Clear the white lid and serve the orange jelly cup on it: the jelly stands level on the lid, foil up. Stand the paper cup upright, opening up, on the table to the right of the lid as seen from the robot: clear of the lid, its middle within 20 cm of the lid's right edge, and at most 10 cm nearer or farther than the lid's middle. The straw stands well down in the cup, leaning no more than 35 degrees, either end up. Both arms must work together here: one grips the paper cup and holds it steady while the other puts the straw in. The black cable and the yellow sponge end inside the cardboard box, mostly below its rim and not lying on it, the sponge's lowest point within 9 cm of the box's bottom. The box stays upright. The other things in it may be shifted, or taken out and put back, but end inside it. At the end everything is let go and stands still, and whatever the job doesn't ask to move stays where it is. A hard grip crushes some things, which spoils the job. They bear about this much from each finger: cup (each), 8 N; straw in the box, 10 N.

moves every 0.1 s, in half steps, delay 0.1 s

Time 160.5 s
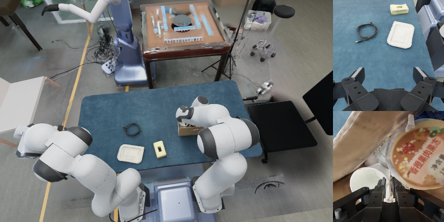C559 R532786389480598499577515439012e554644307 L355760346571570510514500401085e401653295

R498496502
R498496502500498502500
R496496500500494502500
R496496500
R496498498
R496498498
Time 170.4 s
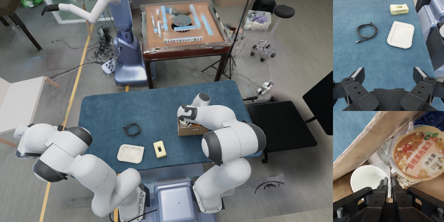C559 R533780389480598499579516440005e557642302 L355760346571570510514500401085e401653295

R498500496
R498502496
hold
hold
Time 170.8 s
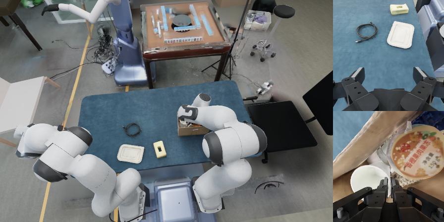C559 R533780388479598498579516440005e558642302 L355760346571570510514500401085e401653295

hold
hold
hold
hold
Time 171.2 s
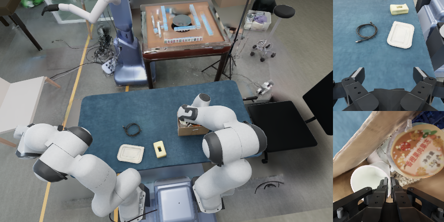C559 R533780388479598498579516440005e558642302 L355760346571570510514500401085e401653295

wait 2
R502496502
R502494502
R502488502
R502484500
R502480500
R502478496
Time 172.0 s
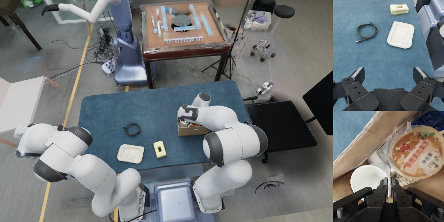C559 R533778389480598499579516440005e558642301 L355760346571570510514500401085e401653295

R503478494
R503478492
R501478492
R501480490
